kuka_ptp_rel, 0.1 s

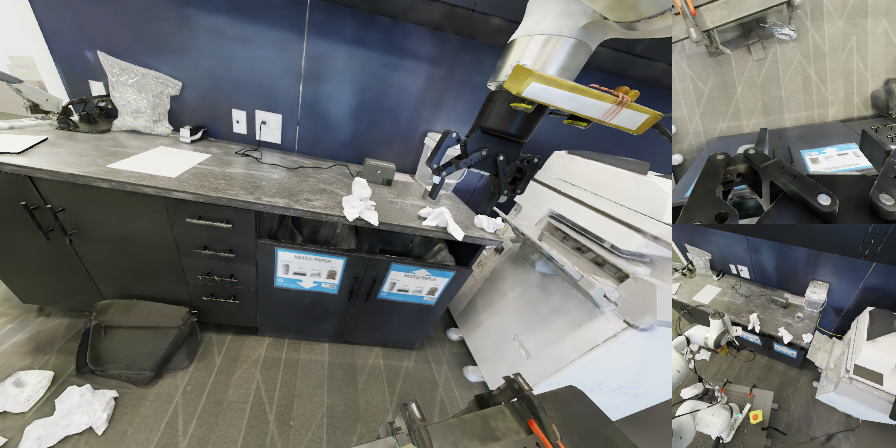R joints -2 -22 7 -144 9 118 17, 397 54 245, -8 10 -99, 31 95 7, 88. Camera 122 343 380, 81 -26 -53, -19 -97 18

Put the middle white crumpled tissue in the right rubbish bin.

PTP_REL {A1 -0.65, A2 1.53, A3 -0.31, A4 0.84, A5 -0.51, A6 1.07, A7 0.56}
